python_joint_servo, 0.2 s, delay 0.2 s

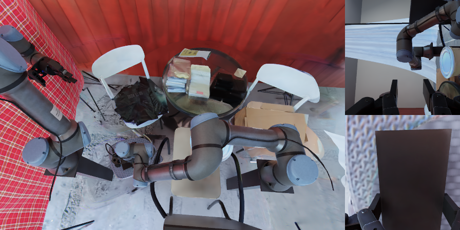R joints 4 -162 -60 -48 90 -24, 73 241 -228, 0 0 -100, 88 47 0, 75. L joints -55 -104 -104 -152 61 -91, 330 473 301, -44 -90 0, 0 0 -100, 36. Camera -141 -25 946, 44 2 -90, 7 -100 1
right.servo_j([0.078, -2.834, -1.040, -0.838, 1.578, -0.426])
right.gripper.move(0.075)
left.servo_j([-0.956, -1.822, -1.811, -2.653, 1.071, -1.592])
left.gripper.move(0.036)

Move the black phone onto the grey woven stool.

right.servo_j([0.078, -2.850, -1.030, -0.833, 1.578, -0.427])
right.gripper.move(0.040)
